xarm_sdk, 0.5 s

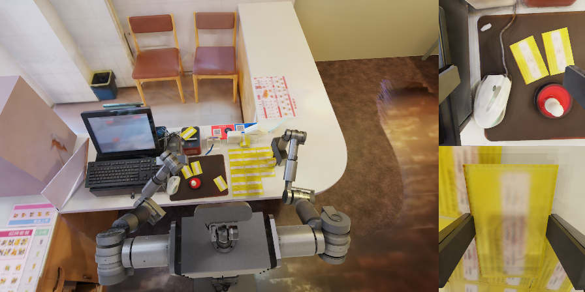R 541 -363 32, 1 2 -100, -99 -15 -2, 51. L 498 230 155, 34 0 -94, 0 -100 0, 80. Camera -139 8 1390, 51 -2 -86, -6 -100 -2
right.set_servo_cartesian([541.2, -362.8, 31.9, -179.1, 0.9, -81.4])
right.set_gripper_position(538)
left.set_servo_cartesian([498.3, 230.5, 155.3, -179.9, -19.6, -0.3])
left.set_gripper_position(850)

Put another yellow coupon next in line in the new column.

right.set_servo_cartesian([527.9, -403.9, 25.8, -179.8, 0.1, -89.8])
right.set_gripper_position(479)
left.set_servo_cartesian([498.4, 230.7, 155.3, -179.9, -19.6, -0.2])
